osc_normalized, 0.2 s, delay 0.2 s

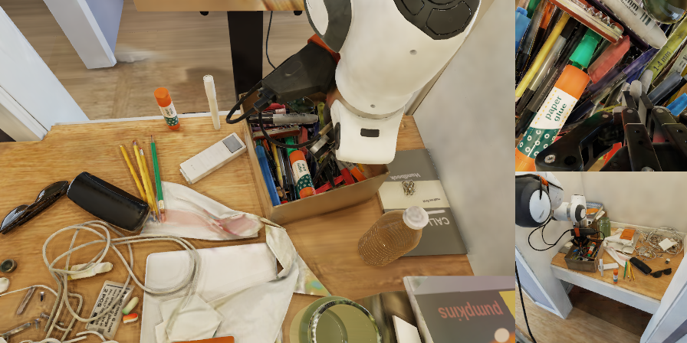R 627 169 76, -23 -1 -97, -66 74 15, 9. Camera 928 43 553, -45 0 -89, -1 100 0

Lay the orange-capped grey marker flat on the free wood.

[-0.021, -0.047, 0.114, 0.000, 0.000, 0.000, 1.00]
